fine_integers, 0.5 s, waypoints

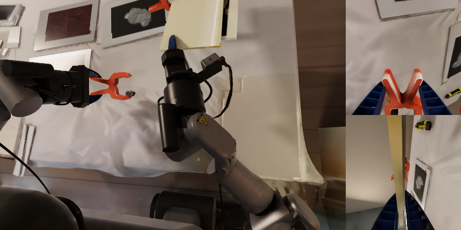R 497 -32 172, 95 22 -21, -21 -5 -98, 10. L 413 238 84, 36 -12 -92, 93 -3 37, 54. Camera 158 -199 699, 24 27 -93, 6 -96 -26
49706,-3174,17152,-14776,11746,-9467,983,41267,23782,8401,20181,19146,2592,5362

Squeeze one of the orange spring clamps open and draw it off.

49721,-3131,17183,-14776,11734,-9470,0,39109,25185,7094,20723,20220,1005,1279
